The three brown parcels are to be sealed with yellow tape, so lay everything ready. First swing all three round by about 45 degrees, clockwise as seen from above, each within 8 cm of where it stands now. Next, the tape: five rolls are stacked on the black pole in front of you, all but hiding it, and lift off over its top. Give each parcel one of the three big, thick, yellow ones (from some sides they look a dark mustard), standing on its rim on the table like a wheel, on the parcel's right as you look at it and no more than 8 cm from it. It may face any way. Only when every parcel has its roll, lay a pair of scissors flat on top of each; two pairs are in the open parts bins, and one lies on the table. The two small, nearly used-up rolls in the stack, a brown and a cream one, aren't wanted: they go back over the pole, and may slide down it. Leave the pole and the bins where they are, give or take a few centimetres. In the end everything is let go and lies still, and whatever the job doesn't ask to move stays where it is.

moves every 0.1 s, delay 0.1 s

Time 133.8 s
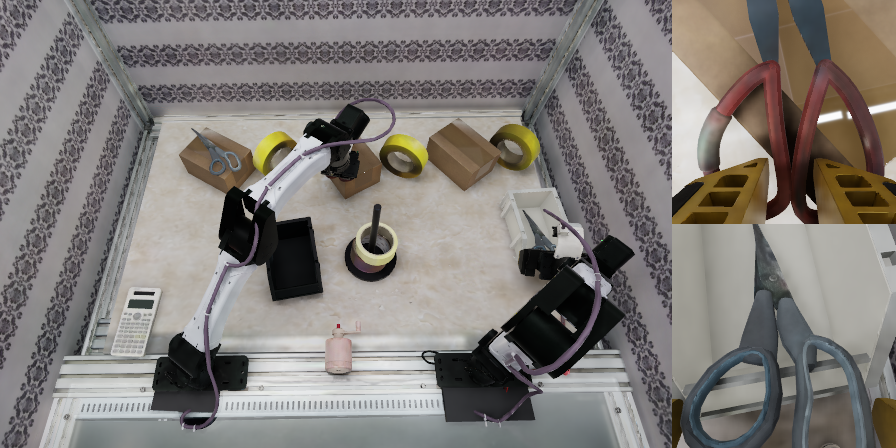C559 R622723364512575565599494488092 L500715422507591541598502480022

L501498500
R500500500500500500460 L501498500500500500514
R500500500500500500460 L501499499500500500511
R500500500500500500460 L501499499500500500509
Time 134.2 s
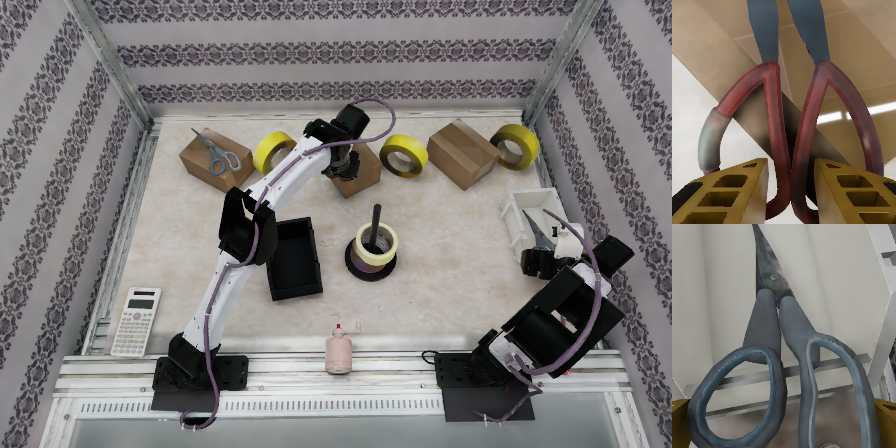C559 R622723364512575565599494488081 L501714422507590542598502479028

R500500500500500500460 L500499498
R500500500500500500460 L499500497
L499500497
L498500497
L498500498
L498500498
L498500498
L498490494
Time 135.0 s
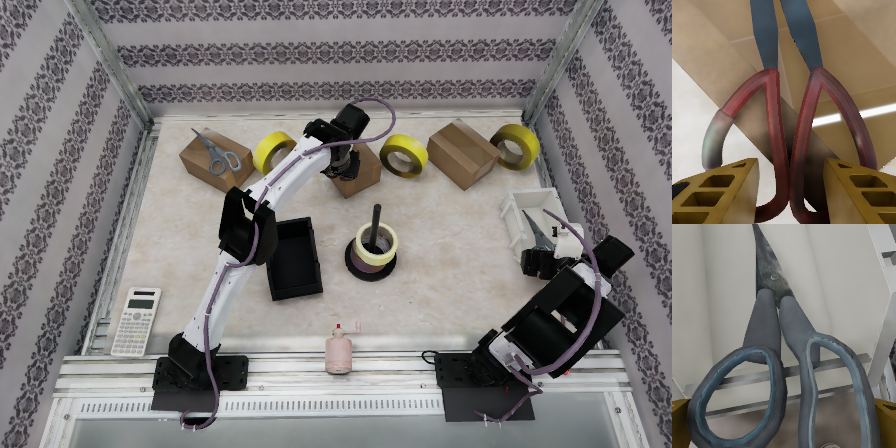C559 R622723364512575565599494488081 L501714422507590542598502479032

L498481491
R500493500 L495467486
R500486500 L491456481
R500483500 L492453481
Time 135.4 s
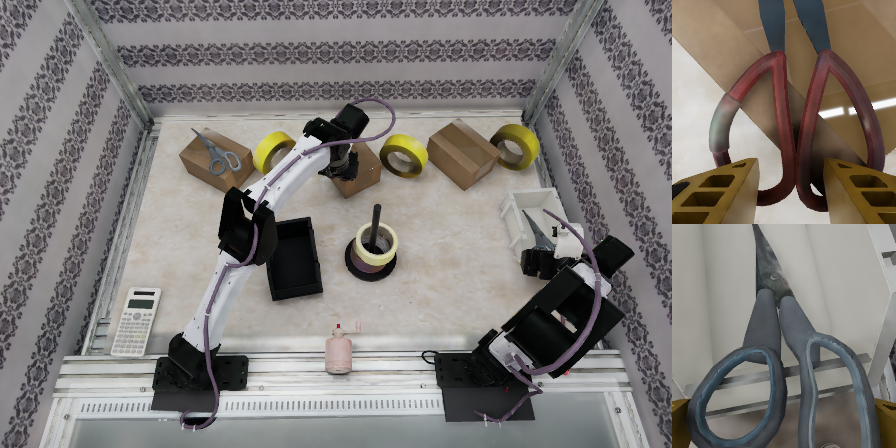C559 R622723364512575565599494488081 L499713420506592540598503479032

R500471498 L490453477502500498500
R502459498502500499490 L488462473
R504448498508500499490 L488477473
R503449498512500499490 L490486478
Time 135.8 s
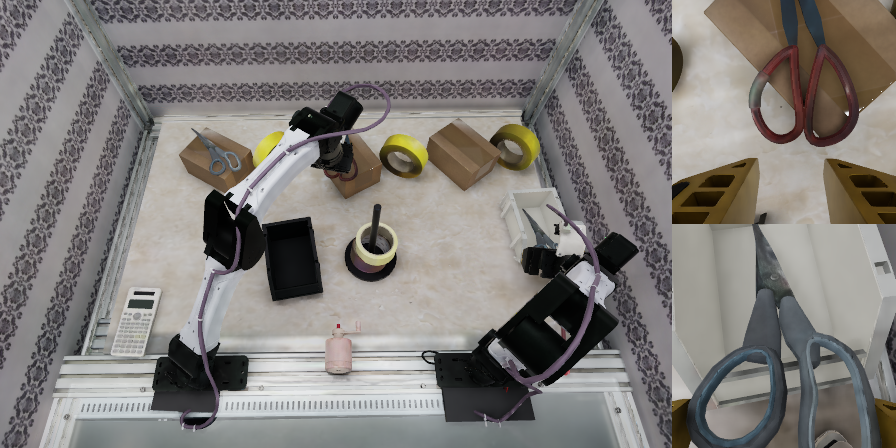C559 R621718363512576564599495488081 L496698415508590543598501479032

R501457497513499501490 L493491483
R498454498516498502490 L489486476
R498445500520497502490 L484478467
R499451502517497500490 L488477473
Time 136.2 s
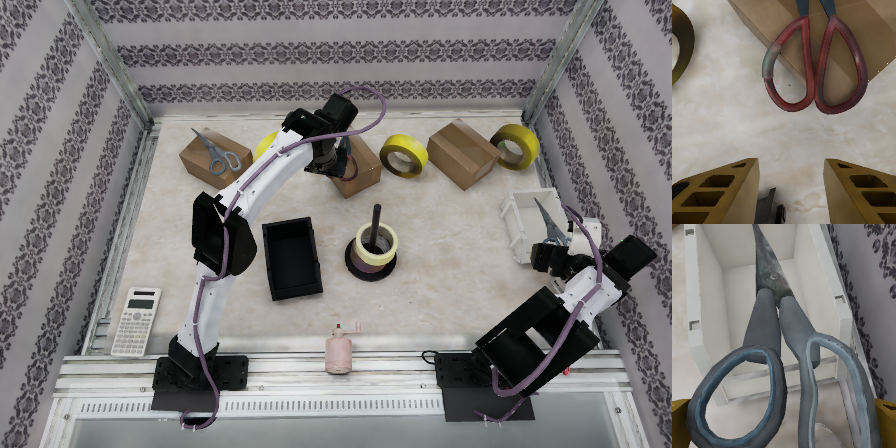C559 R622708361512569572599497485081 L492696409506592540598503479032

R498462504513497499490 L495479485503500498500
R497476505507497500490 L501490495
R499482503505498500490 L501503497
R500483503504498500490 L501505497
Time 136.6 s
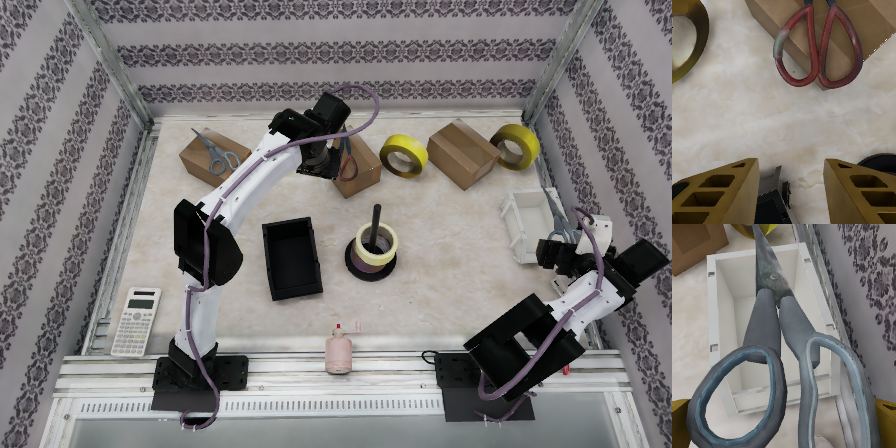C559 R622701361511562578599499487081 L489690404508590542598502479032

R501482503505499499490 L501505497
R502484502504499499490 L502502498
R501490501 L502498500
R501495500 L501496502
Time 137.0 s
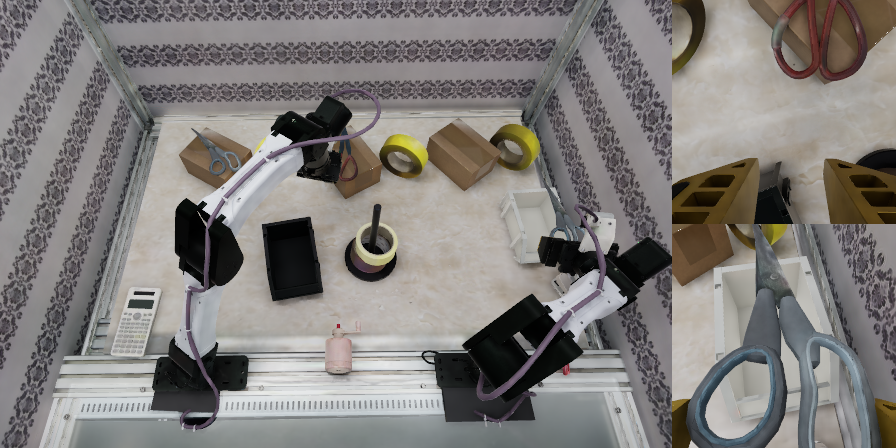C559 R622698362511559580599499488081 L490692403506591540598502479032

L500496502
L500496502
L499497502
L499497501
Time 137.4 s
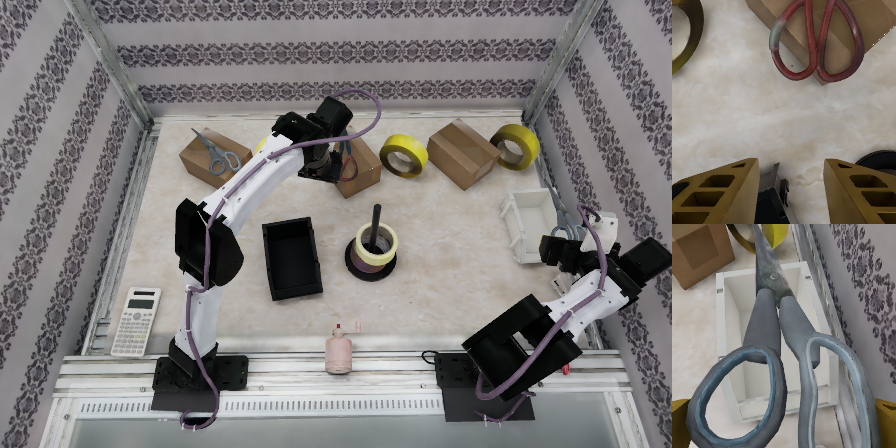C559 R622697362510559580599500488081 L490692403507591541598502479032

L499497501
L499497501
L499498500
L499499501
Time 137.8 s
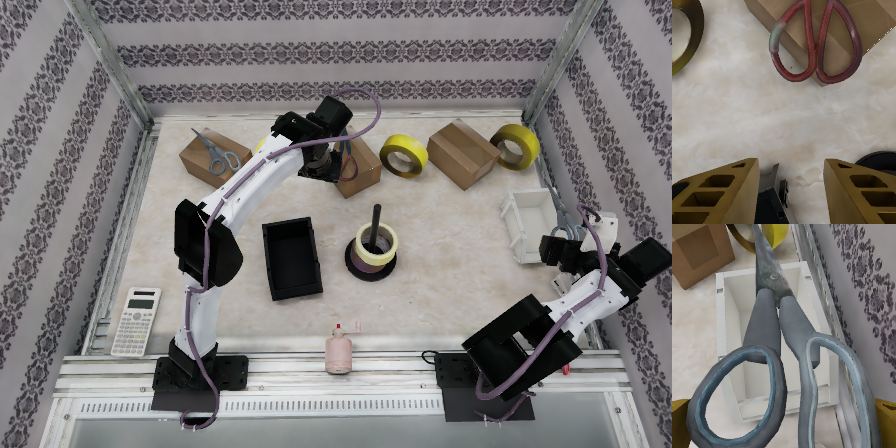C559 R622697362510559580599500488081 L490691403507591541598502479032

hold
R494501514500497499490
R487502527501494499490
R483503539501492499490
R486505543501493499490
R491508544500495499490
R499505532
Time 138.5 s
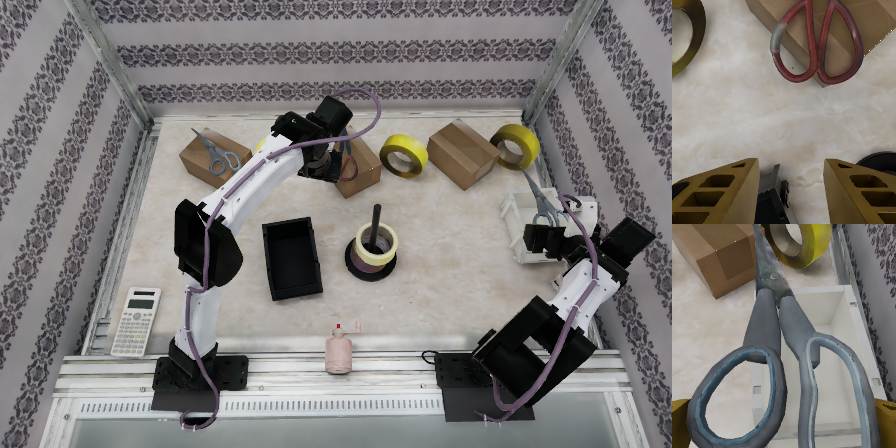C559 R614698373499558582600501501081 L490691403507591541598502479032

R499502534502499497490
R497502537502498497490
R492504545502495497490
R496504536502497497490
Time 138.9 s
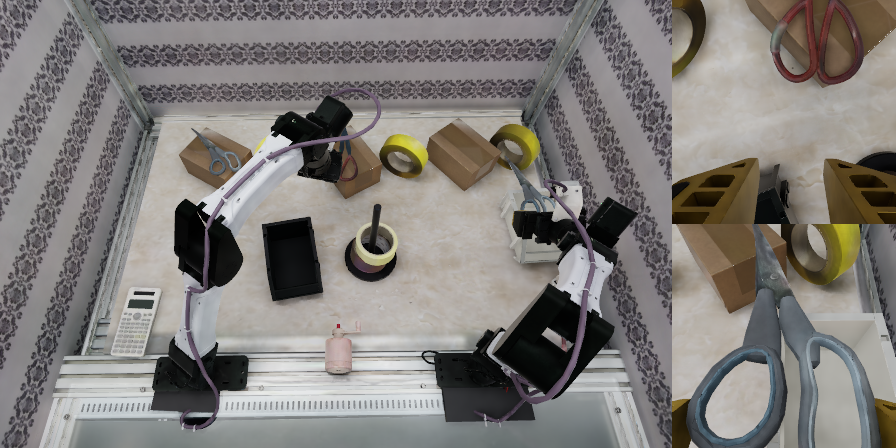C559 R609698383493557582600501508081 L490691403507591541598502479032

R496504536502498497490
R494504539503498497490
R490505547503495498490
R494505537502497498490
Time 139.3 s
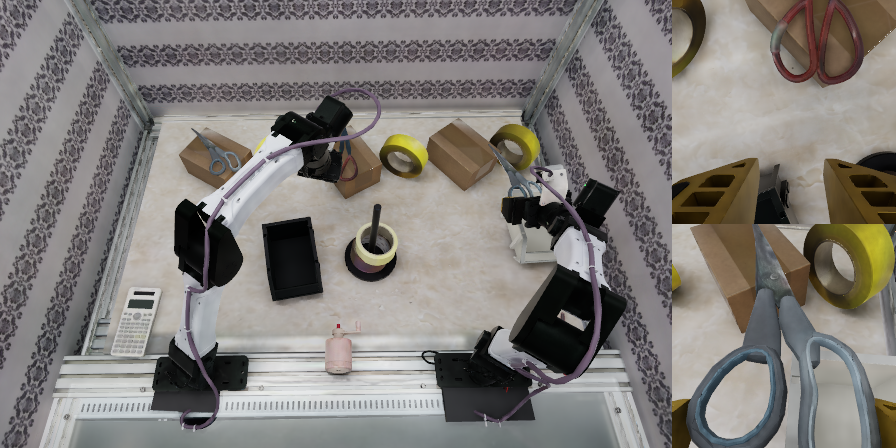C559 R605699393486556581599500517081 L490691403507591541598502479032

R495504537502498498490
R492504539503497498490
R487506546503495498490
R490508537502497498490
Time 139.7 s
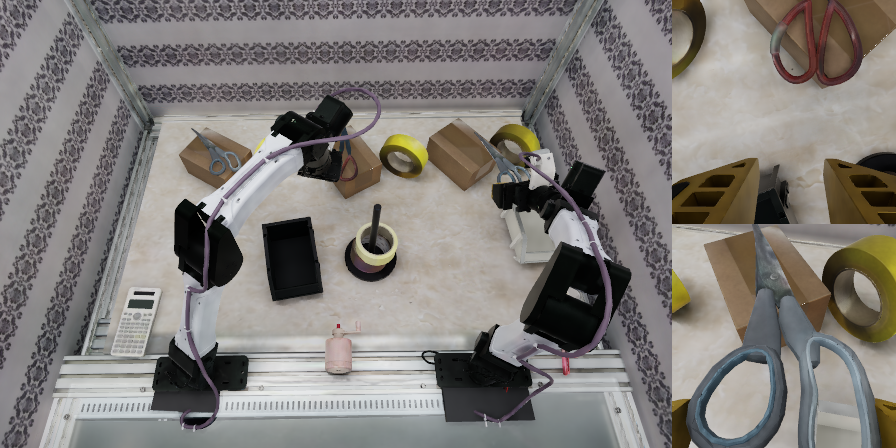C559 R601700404480555581597500524081 L490691404507591542598502479032

R491508537502497498490
R490507539503496498490
R487508547503494499490
R488509537502496499490
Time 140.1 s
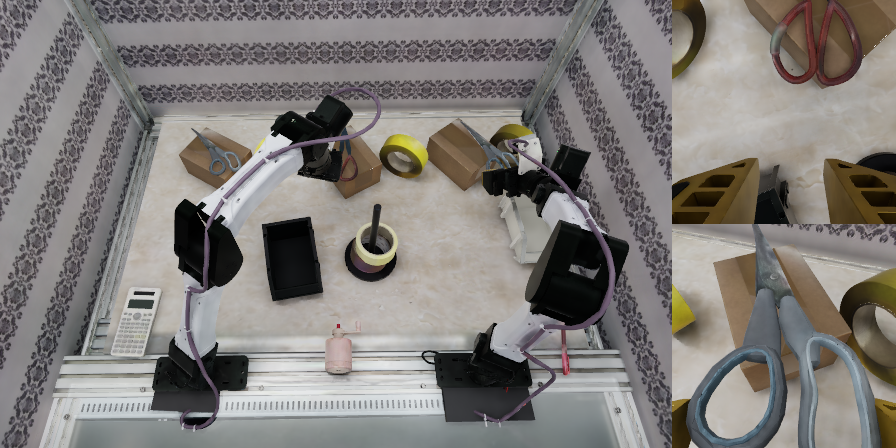C559 R596700414474554580595500531081 L490691404507591542598502479032

R489514534502496499490
R490518532502497500490
R490521534502497500490
R491519526
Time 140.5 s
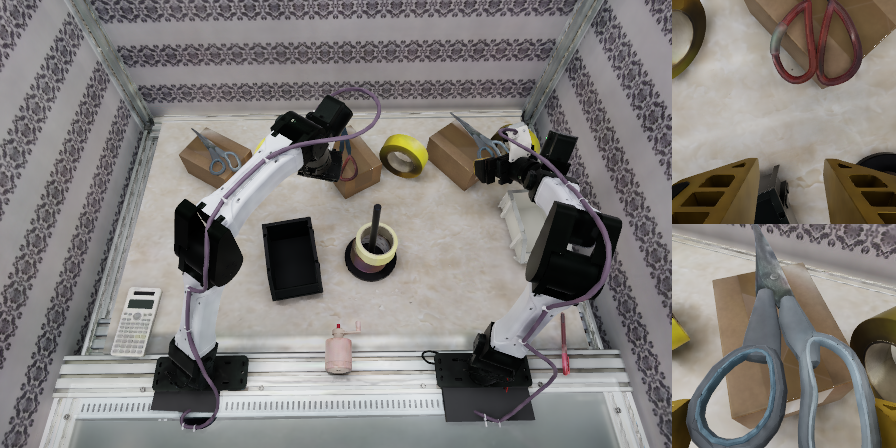C559 R593702424470553579593499536081 L490691404507591542598502479032

R493519519
R497518515
R498520515
R498521514
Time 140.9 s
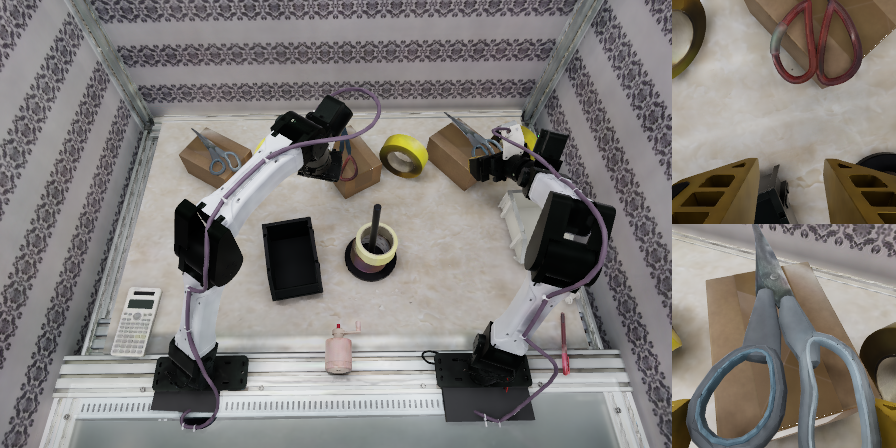C559 R592706428468553579593499538081 L490691404507591542598502479032

R497518512
R497516511
R496516510
R496518509
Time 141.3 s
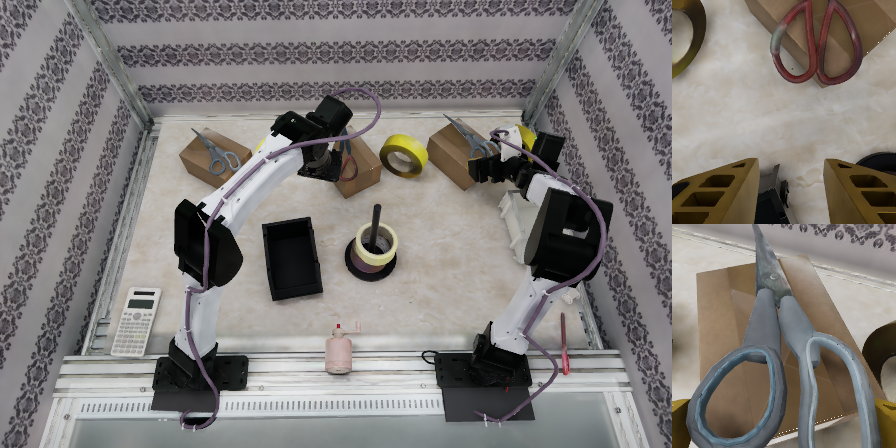C559 R592709429468553579593499538081 L490691404507591542598502479032

R496521507
R496520506
R496519505
R496518504
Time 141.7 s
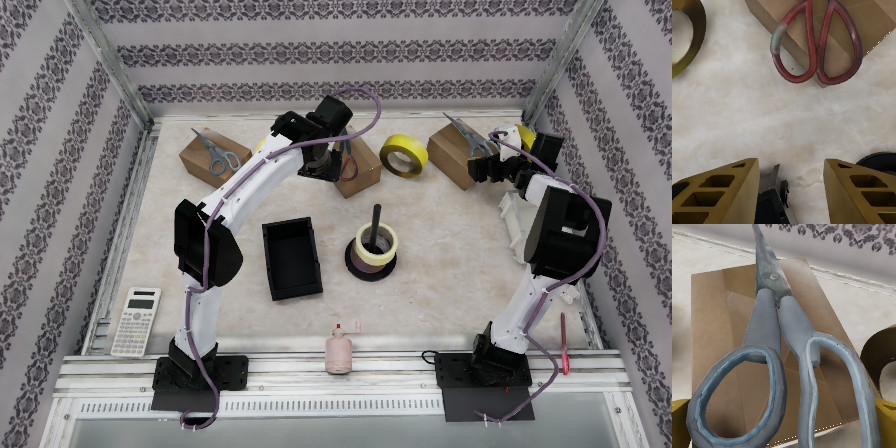C559 R593710431468551580593498538081 L490691403507591542598502479032

R495518503
R495518503
R495519503
R496517501
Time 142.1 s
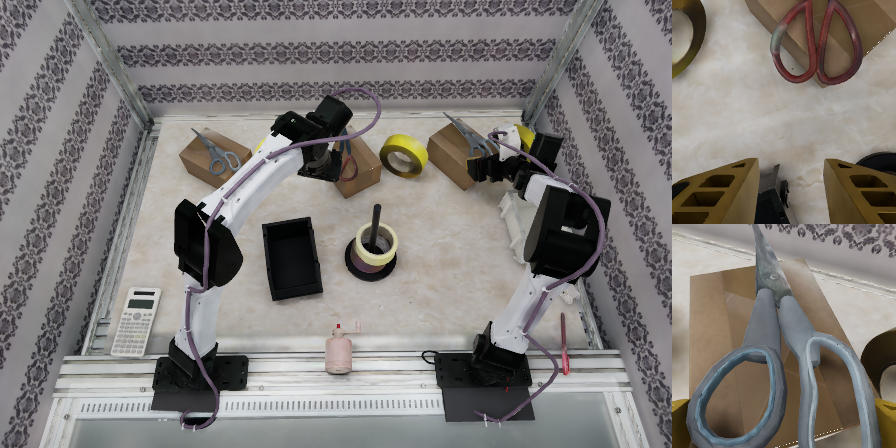C559 R592711431468551580592498538081 L490691403507591542598502479032

R499512499
R502507499
R503504499
R502504499
